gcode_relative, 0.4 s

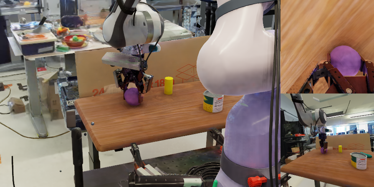R 607 74 21, 0 1 -100, 71 71 1, 55. Camera -579 413 581, 88 -27 -40, -29 -96 0

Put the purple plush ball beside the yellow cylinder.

G91 G1 X-1.5 Y-0.2 Z2.7 A-0.2 B0.4 C0.1 S14.7
